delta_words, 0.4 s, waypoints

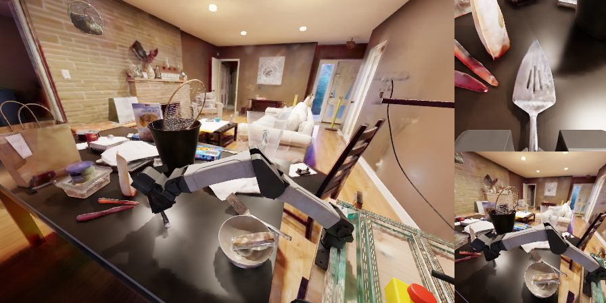R -240 455 466, -48 59 65, 79 -3 62, 9. Camera 486, 2 40 91, 100 -4 0

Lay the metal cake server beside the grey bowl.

R left 7 up 18 near 1 tipaway 1 tipleft 3 close 9
